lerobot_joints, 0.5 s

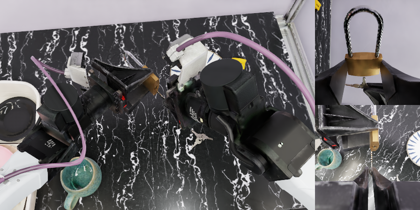R joints 35 76 83 -38 -3 6, 301 -70 328, 67 55 -51, 58 -81 -12, 6. L joints -35 88 60 21 11 -89, 363 -24 310, 69 -71 -12, 8 -8 99, 57. Camera 55 -33 847, 41 -2 -91, -9 -100 -1
{"right_j1.pos": 35.4, "right_j2.pos": 75.9, "right_j3.pos": 83.4, "right_j4.pos": -38.3, "right_j5.pos": -3.4, "right_j6.pos": 6.2, "right_grip.pos": 7, "left_j1.pos": -35.1, "left_j2.pos": 88.1, "left_j3.pos": 60.3, "left_j4.pos": 20.7, "left_j5.pos": 11.3, "left_j6.pos": -89.2, "left_grip.pos": 65}

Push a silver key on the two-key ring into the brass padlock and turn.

{"right_j1.pos": 34.6, "right_j2.pos": 76.0, "right_j3.pos": 83.0, "right_j4.pos": -38.1, "right_j5.pos": -4.2, "right_j6.pos": 6.2, "right_grip.pos": 0, "left_j1.pos": -35.1, "left_j2.pos": 88.1, "left_j3.pos": 60.3, "left_j4.pos": 20.7, "left_j5.pos": 11.3, "left_j6.pos": -89.2, "left_grip.pos": 18}
